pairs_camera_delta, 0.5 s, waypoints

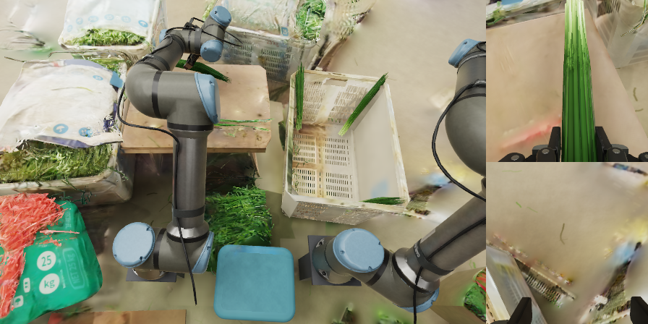R 837 -240 974, 15 23 96, 81 52 -25, 87. L -248 -439 1195, -57 25 78, 25 -85 46, 34. Camera 956, 2 -46 -89

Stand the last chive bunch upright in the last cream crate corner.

R: position x=+0 y=+0 z=+1 rotation rx=-0.1 ry=-0.1 rz=+0.0 grip=+1 | L: position x=+16 y=+3 z=-18 rotation rx=+0.0 ry=+1.9 rz=+2.4 grip=-1
